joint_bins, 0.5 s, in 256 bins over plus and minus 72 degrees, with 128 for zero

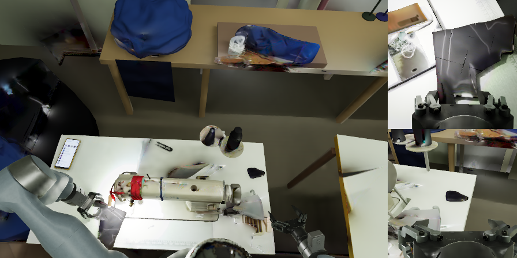R joints -118 71 70 136 26 -30 -31, 296 -325 129, 77 23 -59, 28 -96 -1, 103. L joints 111 49 -4 -97 -19 -31 6, 280 462 12, -6 -20 -98, -89 45 -4, 68. Camera 62 52 1199, 49 0 -87, 4 -100 2

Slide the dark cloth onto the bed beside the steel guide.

128 128 128 128 128 128 128 255 125 124 127 126 102 136 143 155
